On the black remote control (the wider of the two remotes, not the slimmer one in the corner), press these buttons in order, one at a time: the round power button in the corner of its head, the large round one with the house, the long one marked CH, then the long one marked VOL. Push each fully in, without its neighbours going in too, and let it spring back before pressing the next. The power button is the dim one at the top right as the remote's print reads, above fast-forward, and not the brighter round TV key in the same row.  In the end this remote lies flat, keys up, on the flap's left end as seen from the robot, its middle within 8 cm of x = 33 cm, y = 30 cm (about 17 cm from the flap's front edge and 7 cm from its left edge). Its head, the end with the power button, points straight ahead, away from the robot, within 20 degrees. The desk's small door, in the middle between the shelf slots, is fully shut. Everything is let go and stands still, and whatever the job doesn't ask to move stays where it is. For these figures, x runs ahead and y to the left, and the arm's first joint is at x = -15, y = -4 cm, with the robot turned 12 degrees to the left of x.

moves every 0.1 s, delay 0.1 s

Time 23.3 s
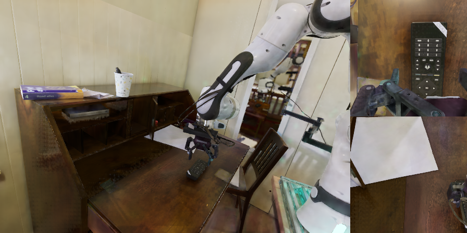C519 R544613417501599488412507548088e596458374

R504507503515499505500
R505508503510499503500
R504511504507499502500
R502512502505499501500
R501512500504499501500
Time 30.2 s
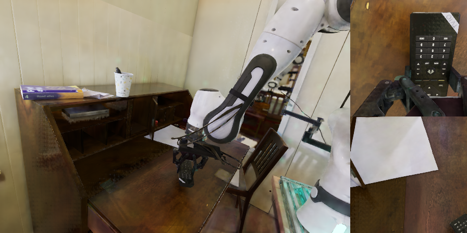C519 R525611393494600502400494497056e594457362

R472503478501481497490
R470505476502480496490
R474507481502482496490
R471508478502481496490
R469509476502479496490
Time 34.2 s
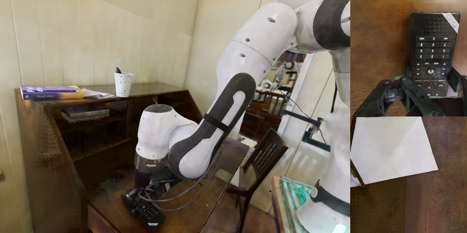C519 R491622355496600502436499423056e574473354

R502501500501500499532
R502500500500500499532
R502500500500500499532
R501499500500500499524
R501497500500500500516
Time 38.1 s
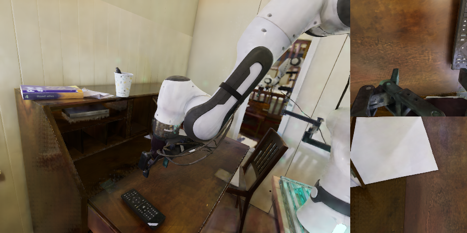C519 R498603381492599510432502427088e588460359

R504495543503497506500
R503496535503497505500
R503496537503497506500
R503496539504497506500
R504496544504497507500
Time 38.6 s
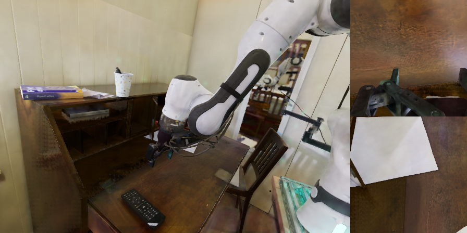C519 R500602395488598514432502427088e590459362

R503496535503497506500
R503496537503497506500
R503495539504497506500
R504495545505498506500
R502496536504498505500
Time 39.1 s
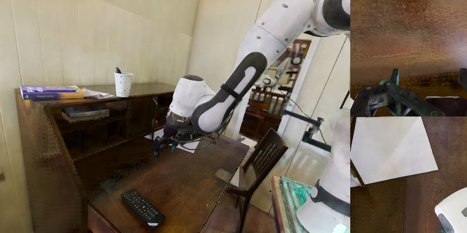C519 R503600409484597518431501428088e591459366

R503496538504497505500
R502496539504497506500
R503496546505497506500
R502498537504497505500
R502499539504497505500
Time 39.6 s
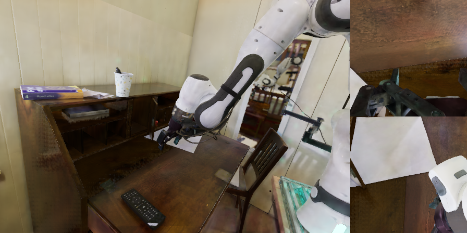C519 R507598424480596522429501429088e592459370

R501500541504497506500
R502500547505497506500
R500502538504497505500
R499503539504497505500
R497503541505497506500
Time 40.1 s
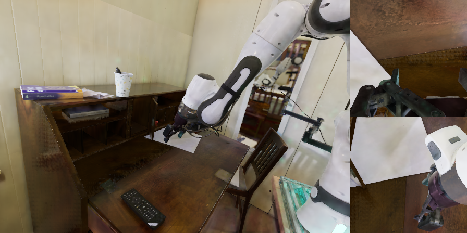C519 R511597437476594525429501430088e594460374

R497502548505498506500
R495503540504498505500
R495503543504498505500
R494503546505498506500
R495502552506498506500
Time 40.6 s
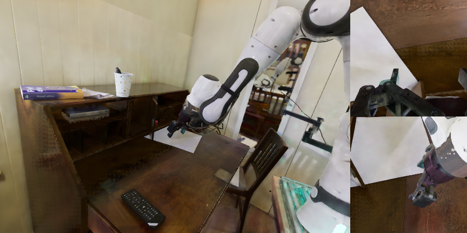C519 R514595450472592529428501430088e595461380

R494504543505498505500
R493504545505498506500
R492504547506498507500
R493503553507498507500
R493504545506498506500
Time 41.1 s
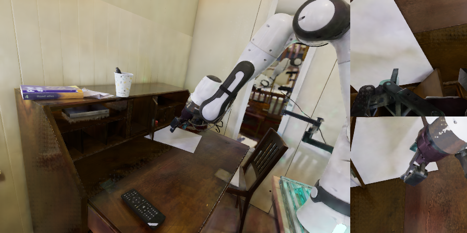C519 R516594464468588534427500431088e596464386

R486504546505498505500
R479504547505497505500
R475503553505497506500
R478505544504497505500
R471507541504497504500
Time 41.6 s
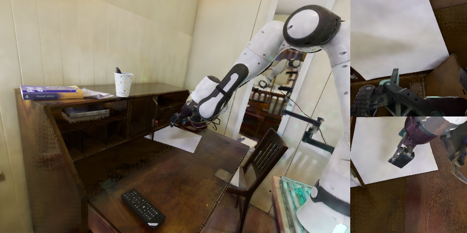C519 R514593478464585538427500432088e596468393

R463508538505497504500
R455508538505497504500
R447509531506497505500
R443510523506498506500
R451511516506498505500
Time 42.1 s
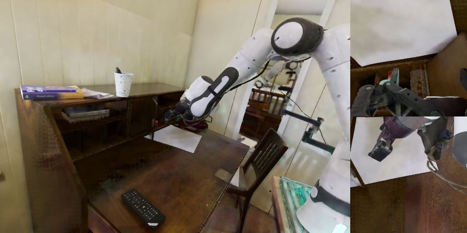C519 R502592487460582541428499430088e592475397

R452510509506499505500
R452509506506500506500
R453508506505501505500
R453507507504500504500
R457507510503500503500
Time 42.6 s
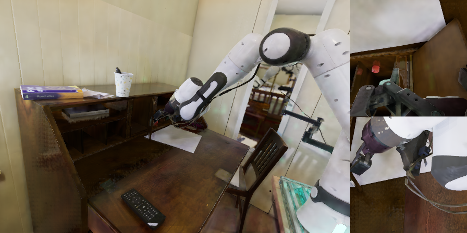C519 R487593485457579544429500430088e584482396

R461508513502500502500
R467509515
R470510516
R473510515
R475511514
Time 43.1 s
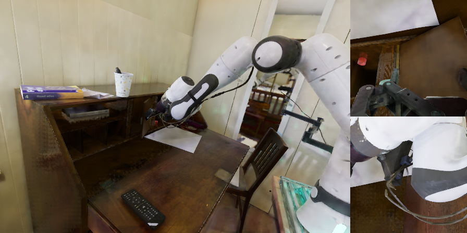C519 R477592487456578545429500429088e579488395

R477511512
R479511511
R481511510
R483511510
R485511510
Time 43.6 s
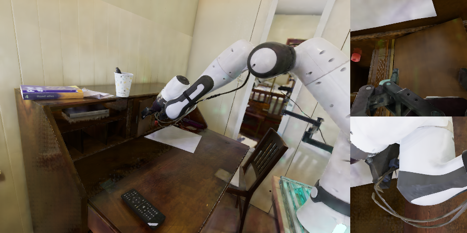C519 R472592489456578545429500429088e577492396

R487511510
R488510509
R489510509
R489510508
R489511508
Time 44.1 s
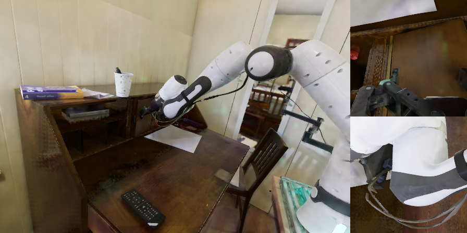C519 R470592490456577545429501430088e576494397

R489511508
R489511508
R489511508
R489511508
R489511507
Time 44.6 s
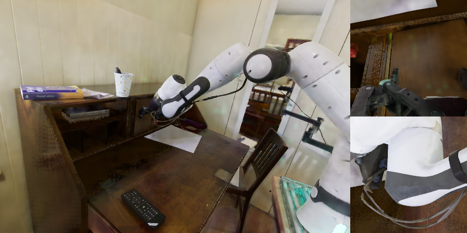C519 R468592491456577546429501430088e575496397

R489511507
R489511507
R489511507
R489511507
R489511507
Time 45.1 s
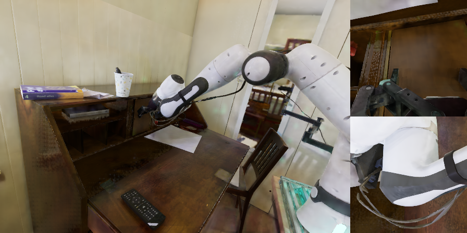C519 R467592492456577546429501430088e575497397

R491512506
R491511506
R491510505
R491510505
R491510505
R491510505
R491510505
R491510505
R498507501
R504503496
R516498488
R525494481
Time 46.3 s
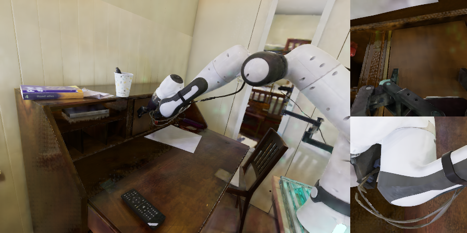C519 R467592492456578546429501430088e575496397

R528493480
R530491478
R529491478
R527493479
R522496482
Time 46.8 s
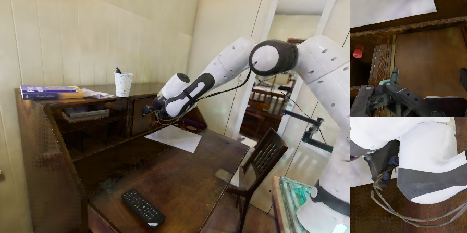C519 R474588487456577545429501430088e578488394

R519497484
R516498487
R514498488
R513498490
R511499491
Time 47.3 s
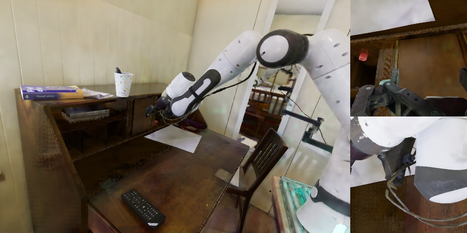C519 R479587484456578545429500430088e580482392

R510499492
R510498492
R508499493
R505499494
R503500496
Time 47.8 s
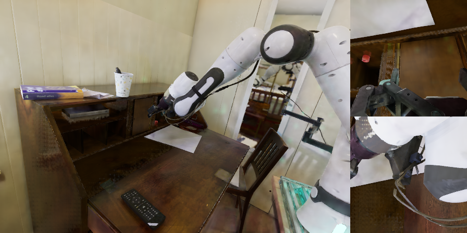C519 R482586482456578545428500430088e582480391

R502501497
R501502498
R501502498
R501502499
hold
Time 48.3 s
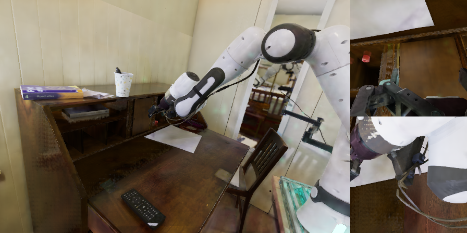C519 R483586481456577545429500430088e582479390

hold
hold
hold
hold
hold
hold
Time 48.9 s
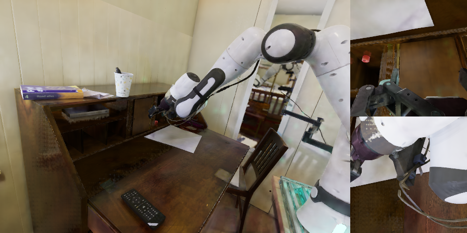C519 R483586481455577545429500430088e582479390

hold
hold
hold
hold
hold
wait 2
